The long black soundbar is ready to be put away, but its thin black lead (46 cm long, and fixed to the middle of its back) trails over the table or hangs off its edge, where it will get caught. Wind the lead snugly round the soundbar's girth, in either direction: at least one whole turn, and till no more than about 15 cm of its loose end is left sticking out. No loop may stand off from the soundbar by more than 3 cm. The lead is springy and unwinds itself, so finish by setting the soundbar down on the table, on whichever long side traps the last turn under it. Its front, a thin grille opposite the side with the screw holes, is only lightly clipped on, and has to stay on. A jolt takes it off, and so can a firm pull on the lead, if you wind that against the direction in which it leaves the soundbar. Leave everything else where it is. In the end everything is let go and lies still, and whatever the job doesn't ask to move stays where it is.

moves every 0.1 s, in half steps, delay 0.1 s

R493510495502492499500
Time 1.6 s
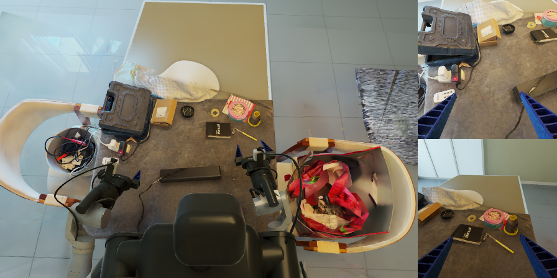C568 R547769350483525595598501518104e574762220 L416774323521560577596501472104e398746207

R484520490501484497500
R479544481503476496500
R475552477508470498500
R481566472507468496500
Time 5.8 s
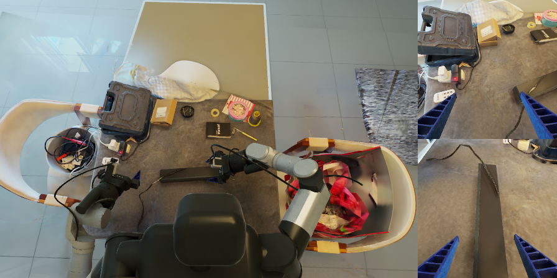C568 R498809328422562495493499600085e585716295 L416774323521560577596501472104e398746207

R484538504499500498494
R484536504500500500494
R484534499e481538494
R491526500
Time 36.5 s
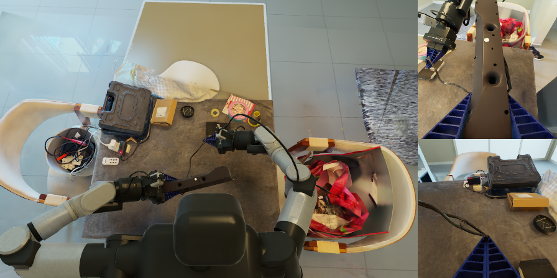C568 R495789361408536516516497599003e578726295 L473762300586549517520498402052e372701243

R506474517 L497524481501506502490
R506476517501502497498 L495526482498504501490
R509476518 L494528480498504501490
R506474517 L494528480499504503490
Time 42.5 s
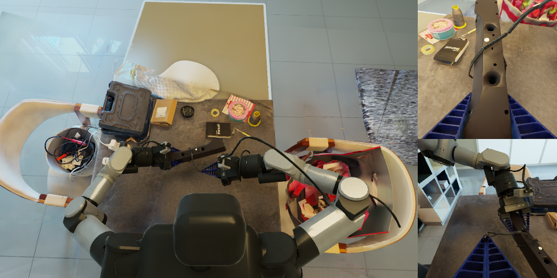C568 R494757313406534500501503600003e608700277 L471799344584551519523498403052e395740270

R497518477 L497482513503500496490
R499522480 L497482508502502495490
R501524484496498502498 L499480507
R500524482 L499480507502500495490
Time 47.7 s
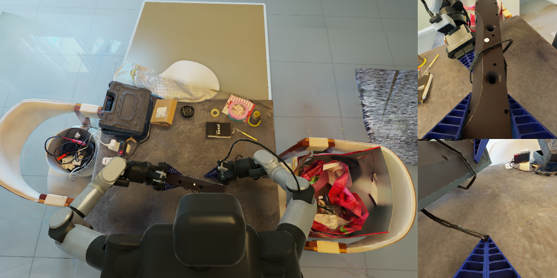C568 R496812323407535490494513599003e581739286 L471794313587548491476525406052e386735261

R499510507503500492498 L501528488498504505490
R499508507503500492498 L502530490498502505490
R501508506503498492498 L501532488499502507490
R498506505504498491498 L501530488498502505490
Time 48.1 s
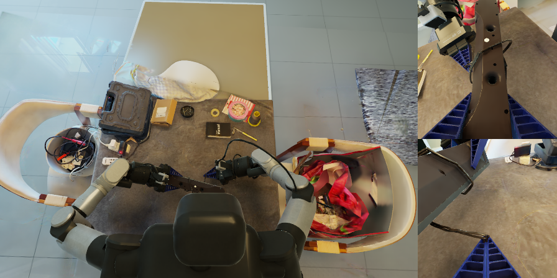C568 R496814324409540490494512599003e581737287 L471799312585553491474525407052e387736261

R498508505504500491498 L501530488498502505490
R498506505503500492498 L501532488497500508490
R499506507503498492498 L501532488496500506490
R498508505504498494498 L502528490497502504490
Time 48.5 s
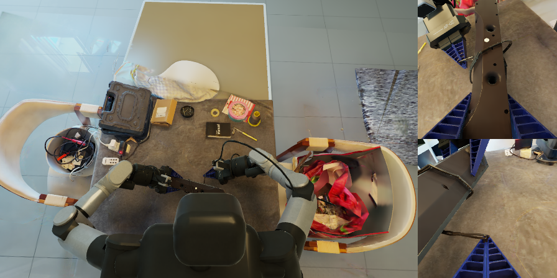C568 R495816324412546490494511599003e581736288 L471805311582556491474523406052e388737262

R497508504504500494498 L500530491497502504490
R498510501502500495498 L500528491
R498506501502498495498 L500526491499502503490
R498508501 L498524492498502505490
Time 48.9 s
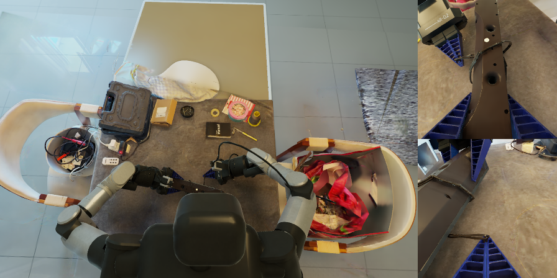C568 R495818324414550490494509599003e580735289 L471811311581558491473522406052e390739262

R498506501503500496498 L498520492
R499508503 L500518491
R500504500501500497498 L500518491
R498502501 L498514492499500503490
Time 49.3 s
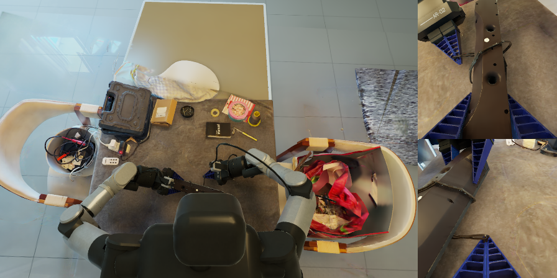C568 R495820324415552491494509599003e579735290 L471814311580559491473522406052e391741263

R499504503 L497512490
R499508503 L499512489
R501510502 L499514489
R501508502 L499516489
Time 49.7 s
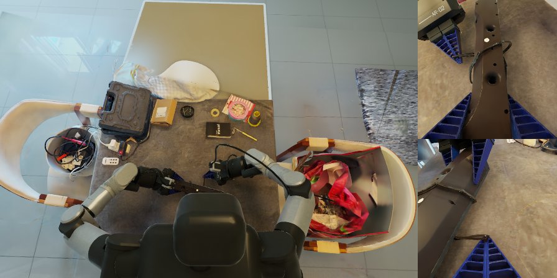C568 R495821324415552490494508599003e579735290 L471816311579560492473522406052e392741263

R499508503 L497514490
R498508501 L497514490
R498506501 L499514489
R498506501 L499514489
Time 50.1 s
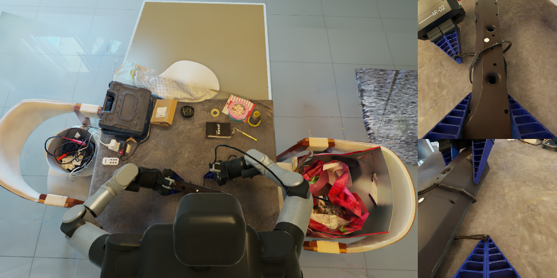C568 R495823324415553491494508599003e577737289 L471818312579560492473522406052e393742263

R499508503 L499514489
R501508502 L499512489
R501506502 L499512489
R498506501 L497514490
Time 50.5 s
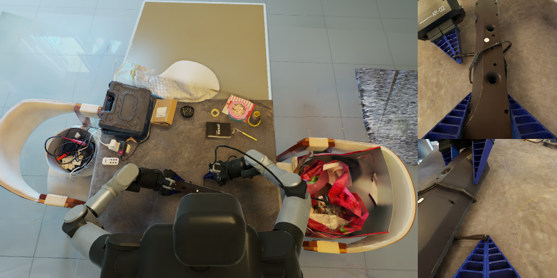C568 R495825324415553490494508599003e576738289 L471820312579560492473522406052e394743263

R498506501 L497512490
L497508490
L497506490
L499506489
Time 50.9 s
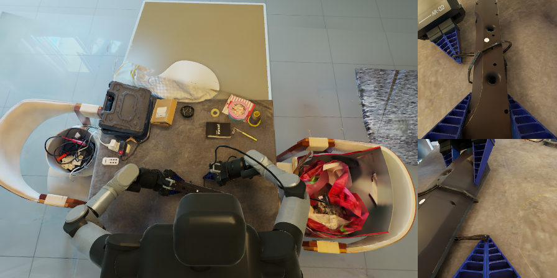C568 R495826324415552490494508599003e575739289 L471821312579560492473522406052e394744263

L499504489
L499504489
L498504492
L498504492
L497502495
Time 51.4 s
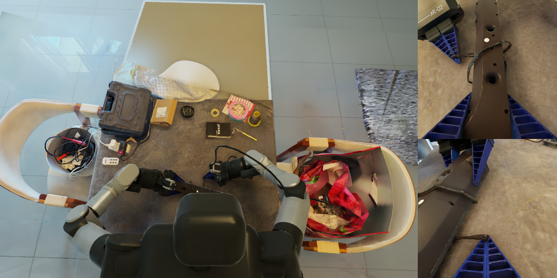C568 R495826324415552490494508599003e575739289 L471821311579560491473522406052e394744263

L497502495
L498502496
L498502496
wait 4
R501500502499500498523
R501500502499500498523
R500500504502500499516
L501498506
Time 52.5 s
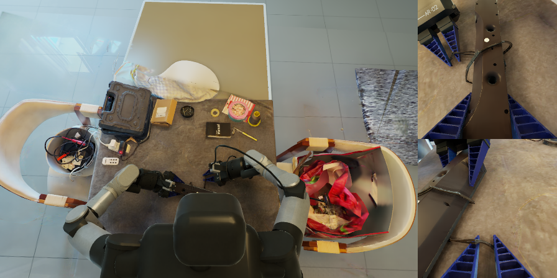C568 R495826324415553491494509599024e575739289 L471822309579560490472521406052e394744263

L501498506
L501498506
L501498506
R502498499500500500507 L501498506500500500514
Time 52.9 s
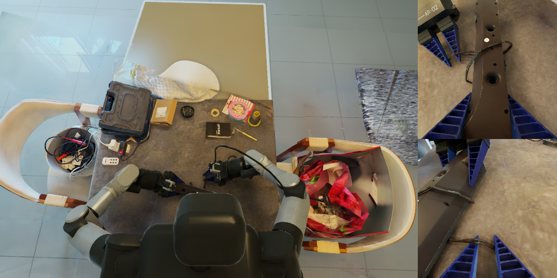C568 R495826324415553491494508599025e575739289 L471822309579560490472521406052e394744263

R504496500500500500507 L500498504500500500511
R512488501500500500507 L502498504500500500523
R517480502 L502500499499500498514
R518476504 L502500499499500498508
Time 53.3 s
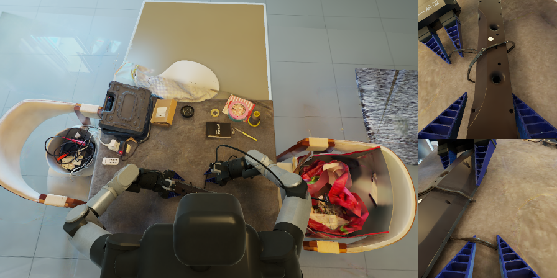C568 R496824324415553491494509599034e577737289 L471821310579560490473521406071e394744263

R515478503
R517478502 L501500497500500500505
R517478502 L501498497500500500505
R518478504
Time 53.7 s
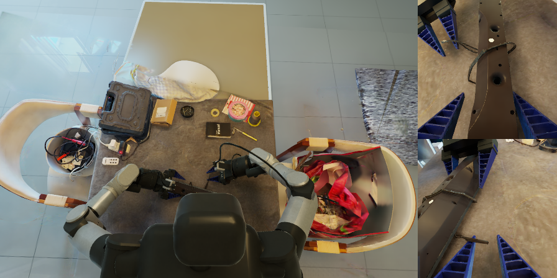C568 R500820325415552490494509599035e582734289 L471821310580560490473521406079e394744263

R518478504
R520478503 L498500501
R519476502
R517476502 L498498501
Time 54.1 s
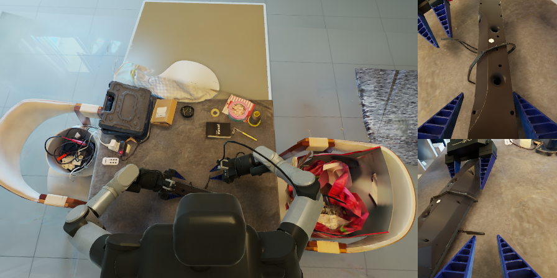C568 R504815325415553491494508599035e586730289 L471821310579560490473521406080e394744263

R517478502500500500507 L496494500
R518478504500500500507 L496490500
R520476503 L496486500
R518476504 L496486500
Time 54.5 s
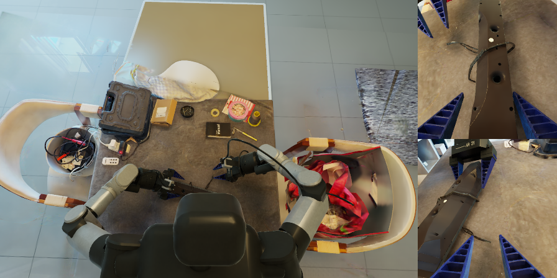C568 R508811326416553490494509599041e589726288 L470820310579560490473521406080e393743263

R518476504 L496486500
R518476504 L496486500
R516476505 L497486499
R526464507 L482464500500500500505
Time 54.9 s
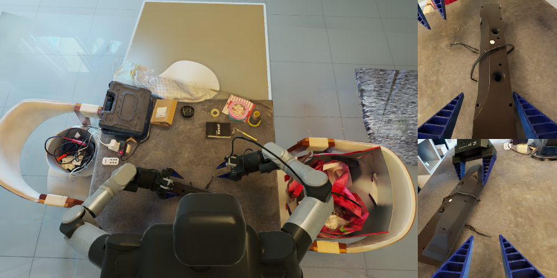C568 R512807326416553490494509599041e593723287 L469818311579560491473521406080e392741262

R538450508 L468440503500500500505
R529462508 L469448505
R512480505 L480468501
R504488503 L486478498
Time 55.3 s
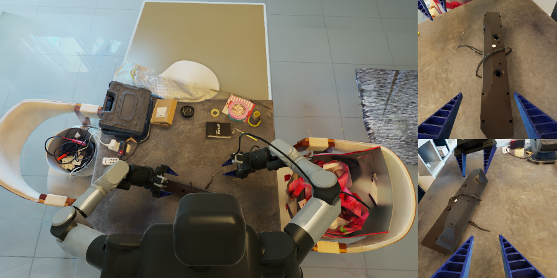C568 R517800327416553490494509599041e597718286 L463809311579561491473521406085e387736261

R506488504 L485478501
R506490504 L487480500
R505492504 L489484501
R503492505 L493486499
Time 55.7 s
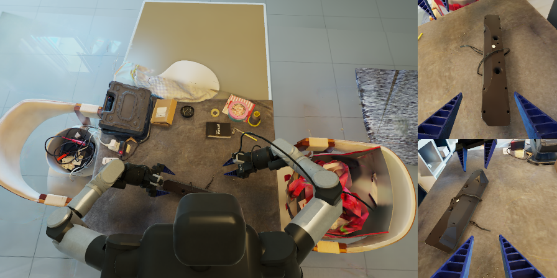C568 R519798327416553490494509599041e597717286 L460805312579561491473521406085e385733260

R503494505 L493486499
R501496502 L491486500
R499496503 L491488500
R499498503 L493490499
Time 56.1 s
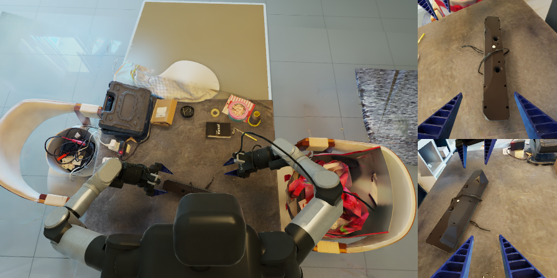C568 R519797327416553490494509599041e598716286 L458803312579561491473521406085e384732260

R500498504 L495490498
R500498504 L496490500
L496490500
L496490500
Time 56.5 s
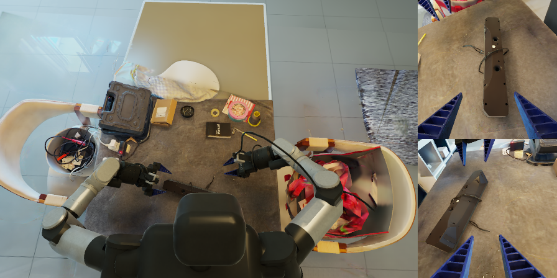C568 R519797327416553490494509599041e598716286 L457801312579561491473521406085e383730260

L496490500
L497492499
L496492497
L496492497
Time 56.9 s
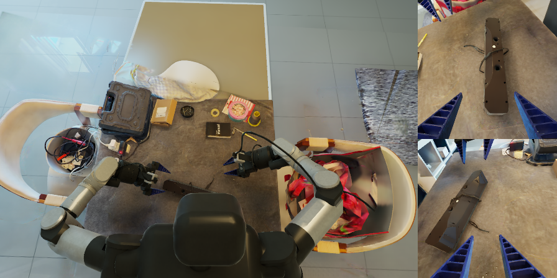C568 R519797327416553491494509599041e598716286 L456800312579561491473521406085e383729260

L496492500
L496492500
L496490500
L496490500
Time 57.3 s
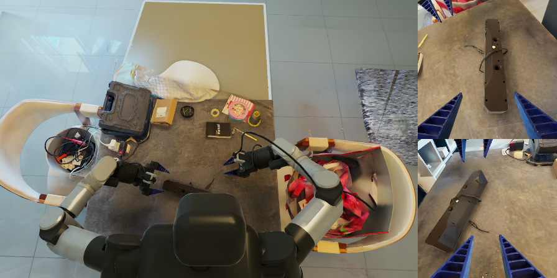C568 R519797327416553491494508599041e598716286 L455798312579561491473521406085e382729259

L499494498
hold
hold
hold
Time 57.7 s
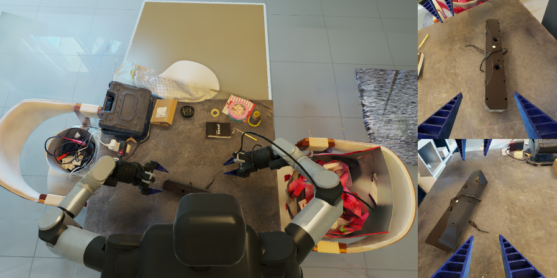C568 R519797327416553491494508599041e598716286 L454798312579561491473521406085e382728259

hold
hold
hold
hold
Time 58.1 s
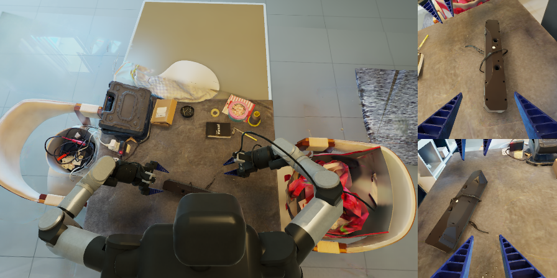C568 R519797327416553491494508599041e598716286 L454797312579560491473521406085e382728259

hold
hold
hold
hold
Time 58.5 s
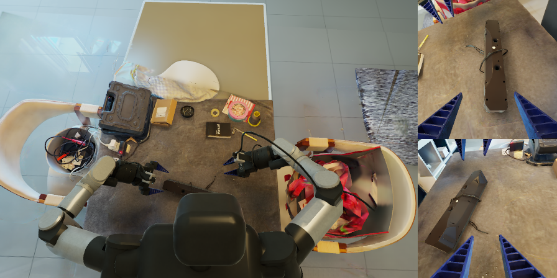C568 R519797327416553491494508599041e598716286 L454797312579560491473521406085e382728259

hold
hold
hold
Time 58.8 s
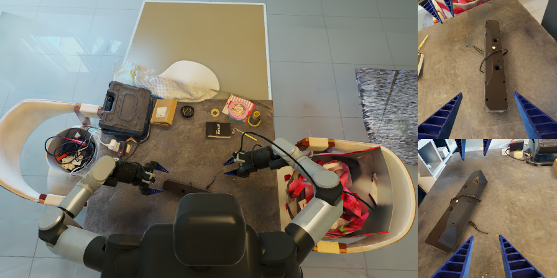C568 R519797327416553491494508599041e598716286 L454797312579560491473521406085e382728259

hold
hold
hold
hold
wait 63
done
